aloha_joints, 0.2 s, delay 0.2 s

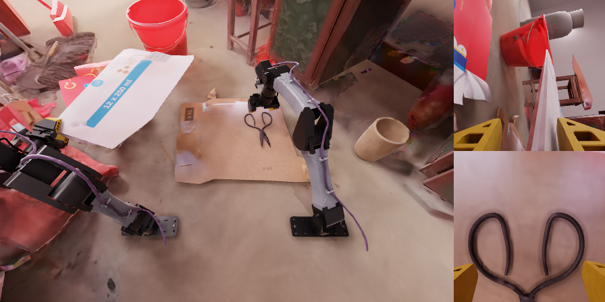R joints 20 143 138 -71 1 10, 507 -131 86, 24 6 -97, 16 -99 -2, 76. L joints 69 94 56 19 76 -60, 288 599 245, 99 -14 -8, 5 -21 98, 38. Camera -125 19 770, 51 1 -86, 1 -100 -1
[1.196, 1.634, 0.984, 0.327, 1.325, -1.052, 0.40, 0.346, 2.489, 2.403, -1.235, 0.024, 0.181, 0.82]

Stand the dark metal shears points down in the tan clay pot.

[1.193, 1.638, 0.992, 0.315, 1.325, -1.052, 0.00, 0.351, 2.513, 2.417, -1.239, 0.043, 0.194, 0.80]
